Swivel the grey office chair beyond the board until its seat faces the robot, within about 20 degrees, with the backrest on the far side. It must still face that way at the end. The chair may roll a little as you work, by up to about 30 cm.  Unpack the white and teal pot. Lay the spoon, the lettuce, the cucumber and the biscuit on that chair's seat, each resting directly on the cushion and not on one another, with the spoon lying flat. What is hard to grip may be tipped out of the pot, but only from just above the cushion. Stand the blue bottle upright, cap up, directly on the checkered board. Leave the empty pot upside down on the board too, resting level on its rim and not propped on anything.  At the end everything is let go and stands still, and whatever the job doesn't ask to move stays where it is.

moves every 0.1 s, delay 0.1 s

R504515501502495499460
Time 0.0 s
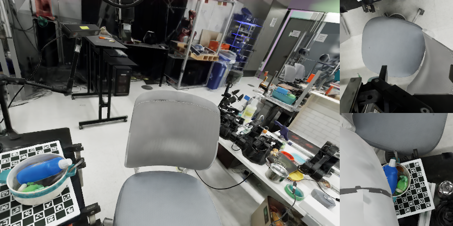C529 R473521370511599493469510594089e375451295

R508529501503490498460
R510542501505485498463
R507533499504488499473
R506534500505487499483
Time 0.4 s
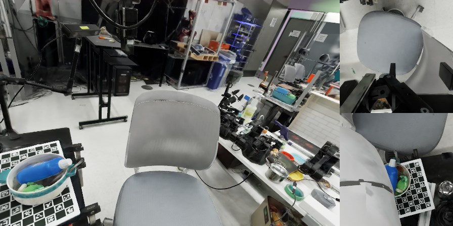C529 R476530370514599496460509591056e376451295

R507535502506486499493
R508541503507483498500
R505531502505487499500
R505533502505487499500
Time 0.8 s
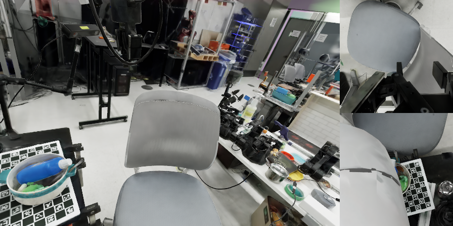C529 R479540370516599502450507586049e377451294

R506535504506486499500
R508541505507483498500
R505532503505487499500
R506533503505487499500
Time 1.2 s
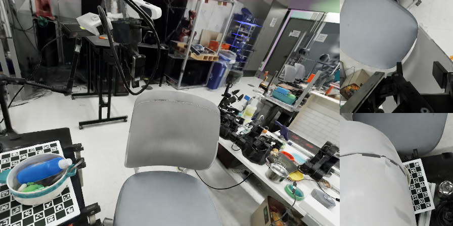C529 R481552371517598509437504578049e381451295

R508535505506486499500
R510540505507483498500
R507531503505487499500
R508534503505487498500
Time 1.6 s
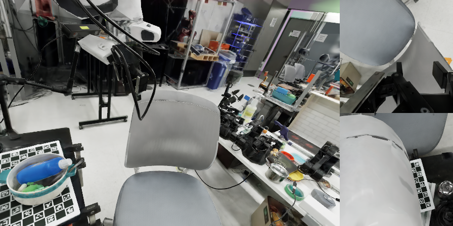C529 R484562371517597515429502570049e385451297

R509535505506486498500
R511541505507484497500
R509531503505488498500
R510534502504487498500
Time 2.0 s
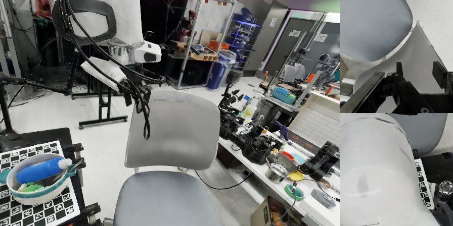C529 R486574372516596523419499559049e393452301

R511536504505486497500
R513541505506484496500
R515546504505483496500
R517549503505482496500
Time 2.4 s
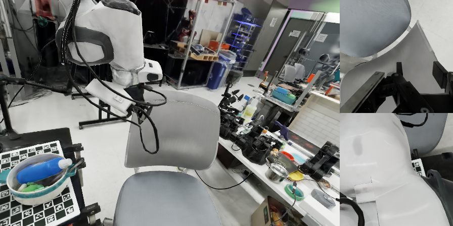C529 R487583372514594530413498548049e399453306

R520548506505482495500
R519534507504487496500
R518534512503489496500
R517535515504490496500
